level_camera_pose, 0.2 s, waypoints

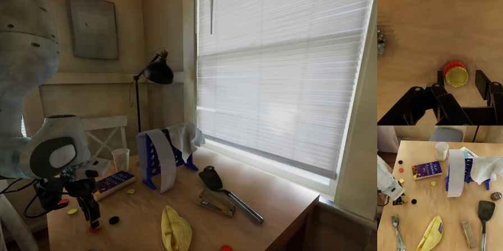R -311 428 514, 7 100 7, -72 0 69, 46. Camera 461, 0 23 97, 100 1 0
R422607379507600507428500569046

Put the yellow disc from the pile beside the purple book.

R423610379507599507429500571045
